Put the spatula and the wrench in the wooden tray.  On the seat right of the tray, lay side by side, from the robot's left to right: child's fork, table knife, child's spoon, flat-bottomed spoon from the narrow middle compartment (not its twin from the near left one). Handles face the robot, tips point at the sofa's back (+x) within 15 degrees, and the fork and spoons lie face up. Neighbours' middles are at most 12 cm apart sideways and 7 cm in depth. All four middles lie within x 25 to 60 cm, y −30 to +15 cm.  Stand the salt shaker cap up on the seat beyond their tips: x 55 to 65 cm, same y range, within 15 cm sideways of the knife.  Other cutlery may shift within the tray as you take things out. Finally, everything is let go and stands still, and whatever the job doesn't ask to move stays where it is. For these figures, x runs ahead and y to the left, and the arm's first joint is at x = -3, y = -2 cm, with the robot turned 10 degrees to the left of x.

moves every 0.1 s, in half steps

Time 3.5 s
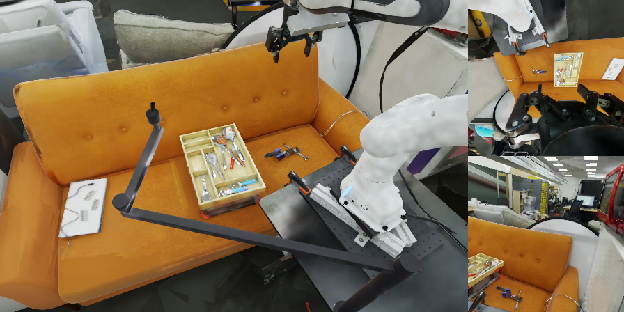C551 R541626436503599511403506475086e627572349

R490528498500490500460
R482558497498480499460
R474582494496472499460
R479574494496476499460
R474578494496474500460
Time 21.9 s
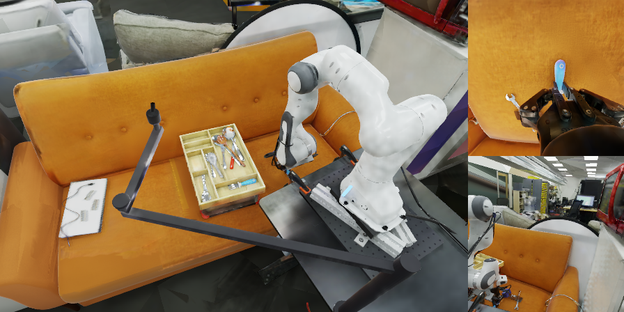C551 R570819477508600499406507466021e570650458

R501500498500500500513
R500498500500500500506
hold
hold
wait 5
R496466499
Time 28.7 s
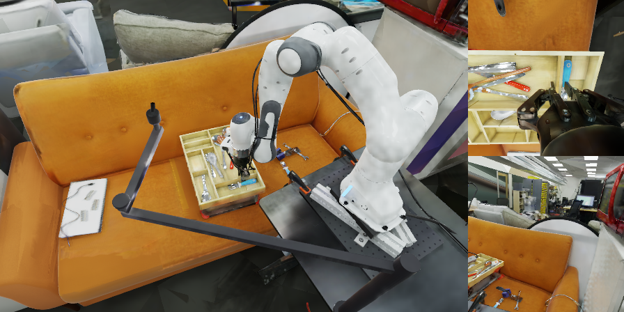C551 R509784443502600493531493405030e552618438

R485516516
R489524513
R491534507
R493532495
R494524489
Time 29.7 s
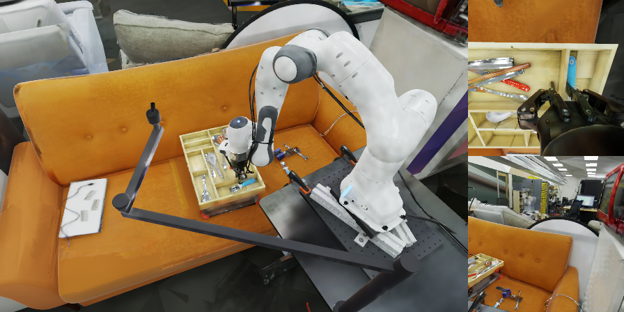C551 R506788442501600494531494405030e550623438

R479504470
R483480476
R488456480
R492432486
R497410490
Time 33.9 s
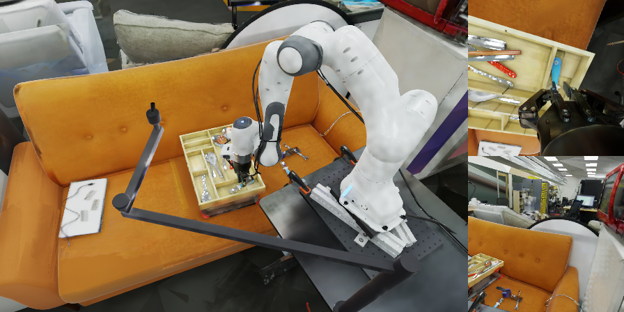C551 R509782433501600491553492416024e552616437

R491530505
R492528503
R494530504
R494532504
R494530504
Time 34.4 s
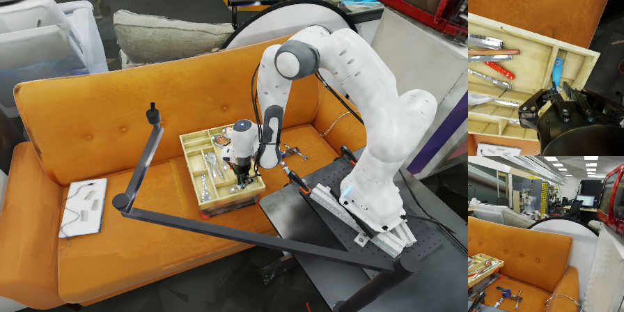C551 R509786433501600491553492416024e551619437

R493524506
R493518506
R495514507
R496514505
R496512505
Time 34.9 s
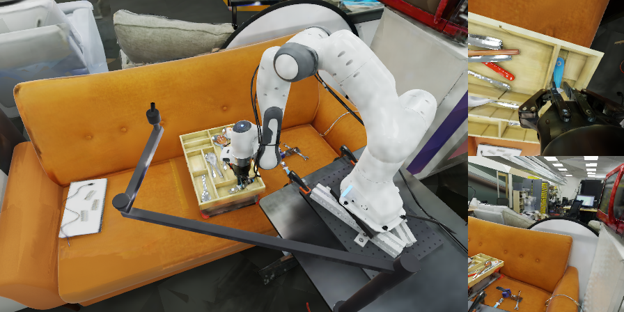C551 R509787433500600492552493415024e550621437

R497512503
R497508501
R497508501
R497506501
R497506501
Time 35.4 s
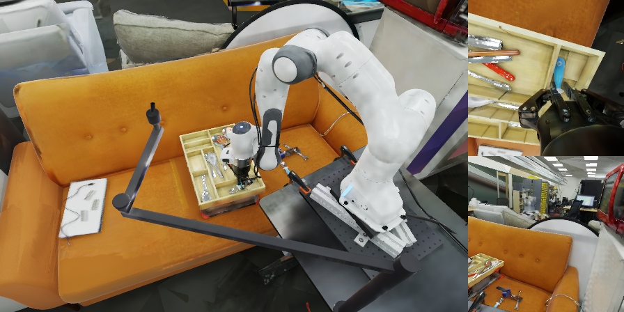C551 R509788433501600493552493415024e549621435

R497506501
R497506501
R497506501
R497506501
R497506501
R497506501
R497506501
R497504501500500500476
R497504501500500500476
R498504499500500500478
R500506496500500500484
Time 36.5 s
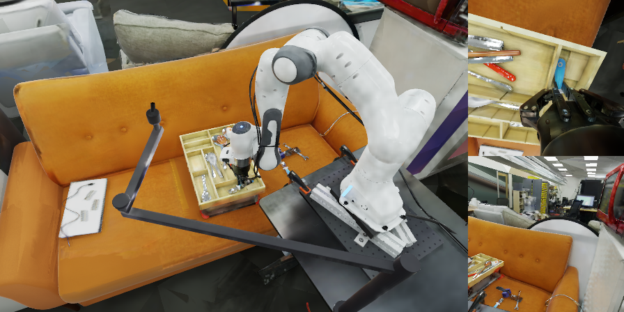C551 R508788434501600493552494415016e549621435

R500506496500498500484
R500506496500498500484
R500504496
R500504496
R500504496
R500504496
R499486497
R500468500
R500450500
R500432500
R501404503
R508380507
R518392509
R526414510
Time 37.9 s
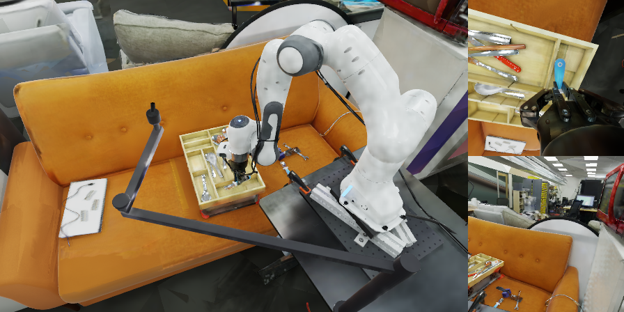C551 R504778434498600493551495414016e551614435

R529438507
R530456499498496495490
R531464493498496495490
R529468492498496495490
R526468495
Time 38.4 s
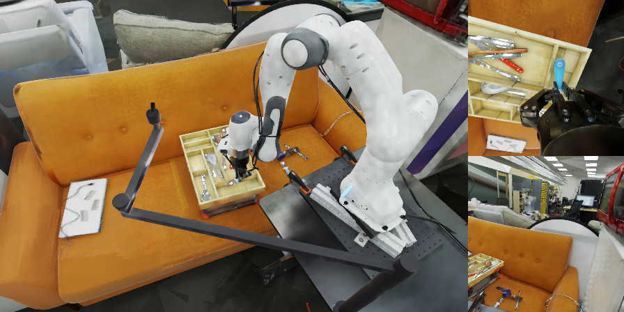C551 R507775435499600493551494414016e554610436

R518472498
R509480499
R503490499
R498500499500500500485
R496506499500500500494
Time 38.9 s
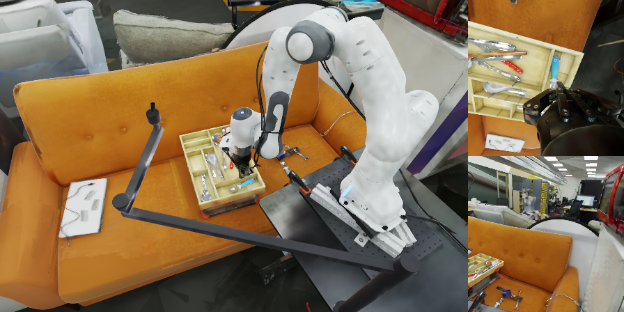C551 R509771435501600493552494415000e556606435

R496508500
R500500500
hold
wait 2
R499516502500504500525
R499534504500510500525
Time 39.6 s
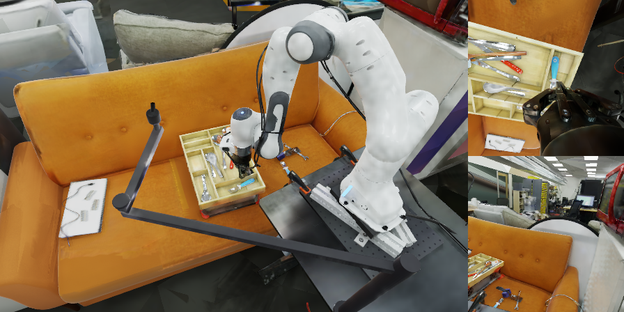C551 R509771435501600493552494415007e556606435

R499548504500512500523
R499562504502514501513
R490568503501510503500
R484572502503508503500
R480568501503506503500
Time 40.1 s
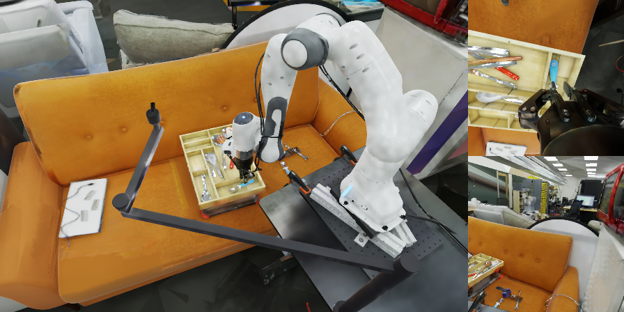C551 R511777434502600492548492413025e553611436

R481562503503504503500
R481556503
R483544506503504503500
R483540506503504503500
R483538504503504503500
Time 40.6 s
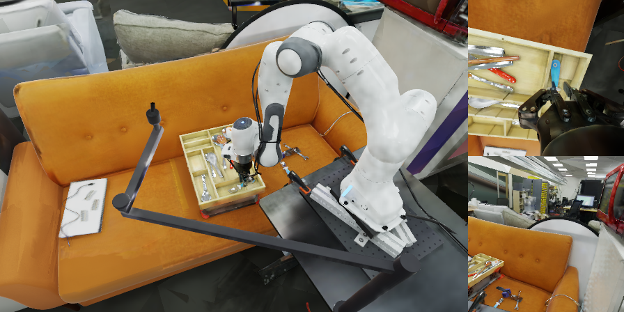C551 R511783434502600492548492412025e551616436

R483540504503504503500
R486542503502504505500
R486540503502504505500
R488534504503504503500
R487528506
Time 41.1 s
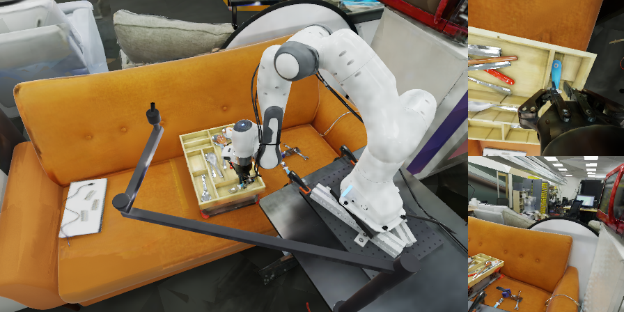C551 R511786434502600492547492412025e550619436

R485524505
R485522505
R488522504
R490520503
R492516503
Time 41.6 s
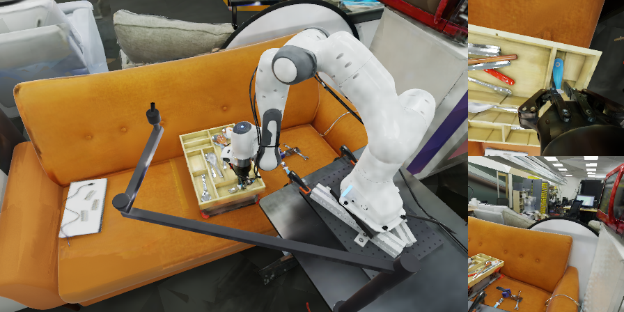C551 R509788434501600493546493412025e548621435

R494510504
R496502505
R498498506
R500496506
R498496506
R500496506
R500496506
R500496506
R500496506
R500496506
R500496506
R500496506499500502475
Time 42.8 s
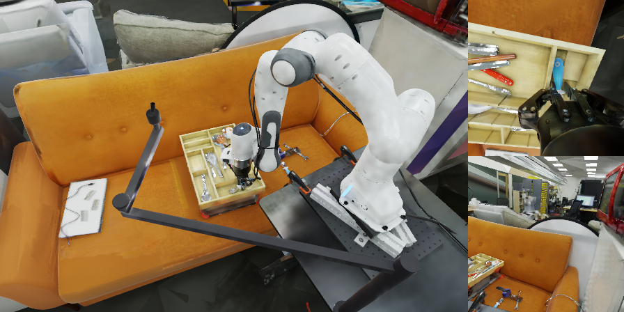C551 R509789434501600493546494411024e548622435

R500496506499500502475
R500498504499498502477
R503498499500498500483
R503498499500498500483
R503498499500498500483
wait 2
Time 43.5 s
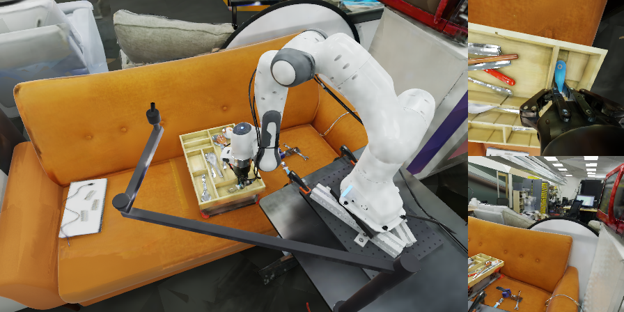C551 R509789435500600494546494411017e548622435

hold
hold
R503480499
R502460501
R502442501
R503426503
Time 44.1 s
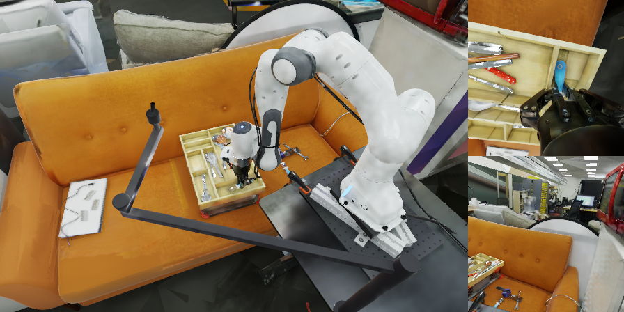C551 R508787435499600494547495412017e549620435

R505404504
R509390506
R514408503
R518432498
R522458494498498493490
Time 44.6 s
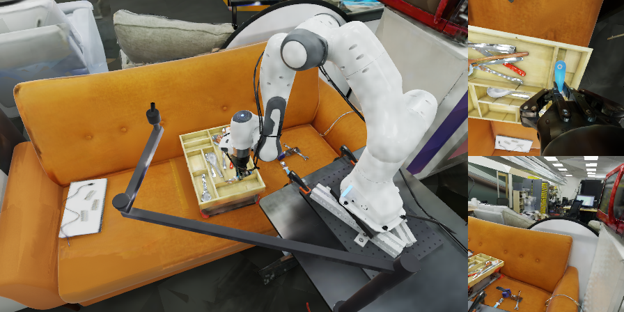C551 R506775437498600494545496411017e554610435

R520476488498498495490
R518484488498498495490
R512486492
R507488498
R502490501
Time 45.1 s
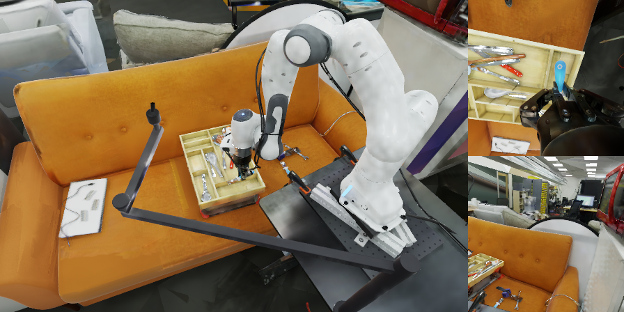C551 R509773435500600493546494412017e555608435

R499494502
hold
hold
R498504499
R498504499
R498504499
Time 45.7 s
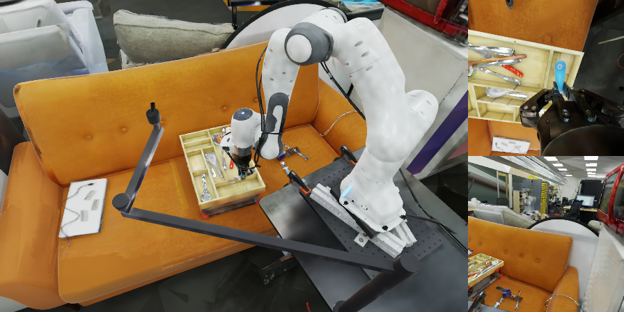C551 R509772436500600494546494412017e555607435

R498504499
R498504499
R498504499
R498504499
R498504499
R519504518500516500490
R540504539501532498490
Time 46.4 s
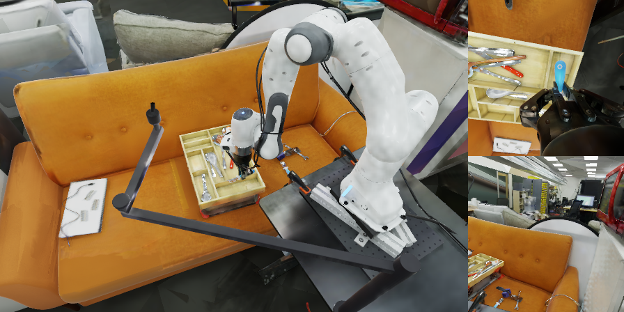C551 R510772436501600493544494410017e556607436

R559504557501546498490
R571500566501554498490
R572496569502556501490
R571494566502558501490
R569490566502558501490
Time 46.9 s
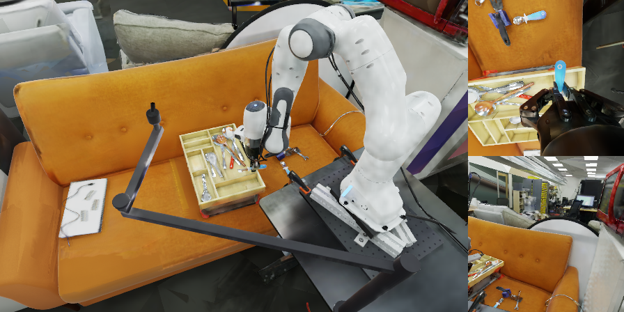C551 R523774448501600493514493401017e561607441

R568488563503558499490
R566488562503558499490
R564488562504558500490
R558496559504558500490
R555502556504558500490
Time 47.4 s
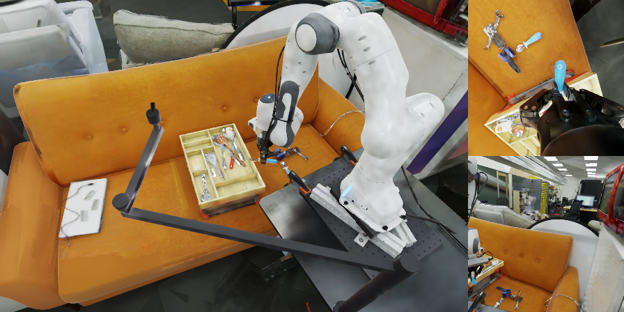C551 R535774460501600493479494402017e567607446

R549512549503558499490
R543524545503558499490
R535540537503558499490
R528556532504558500490
R519572529504558500490
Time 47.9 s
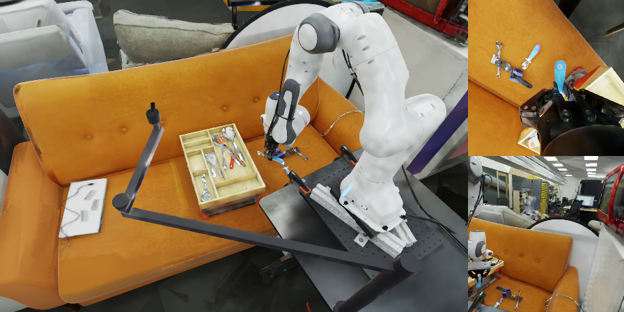C551 R544778466501600493447495415017e570610450

R512584529504558500490
R505596526504558500490
R499604523504558500490
R496612522505558498490
R493616519505558498490
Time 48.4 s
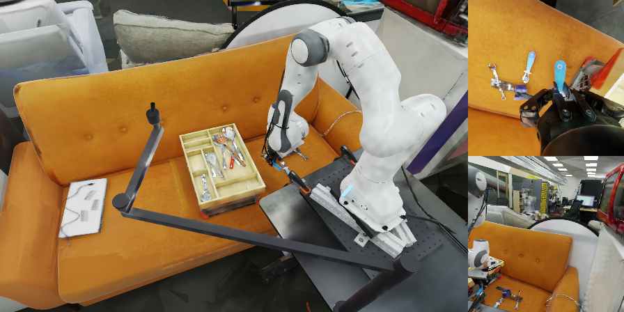C551 R547792468501600493421496439017e568623453

R487618516505558498490
R485612516507554498490
R485590516507542498490
R487578516506530500490
R487568516506522500490
